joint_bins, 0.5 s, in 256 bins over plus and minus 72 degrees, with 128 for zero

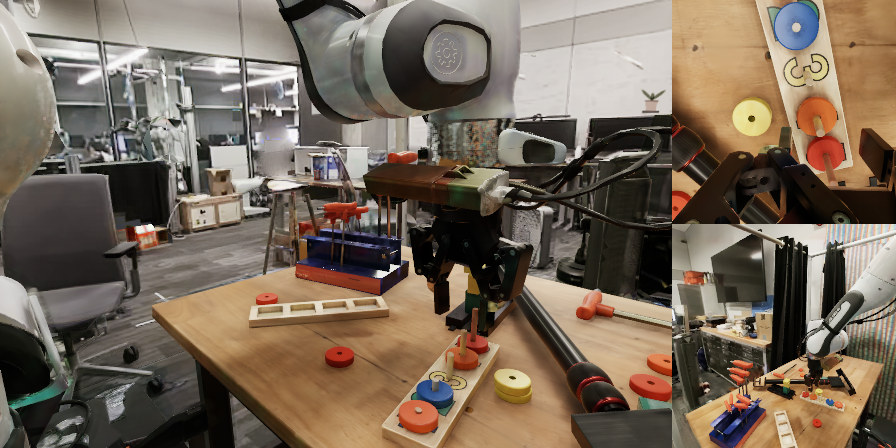R joints 33 2 -41 -145 3 147 -10, 458 -62 73, 0 0 -100, 1 100 0, 50. Camera 65 -308 277, 63 75 -21, 76 -65 -2

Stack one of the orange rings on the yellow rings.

128 139 130 128 144 136 117 159
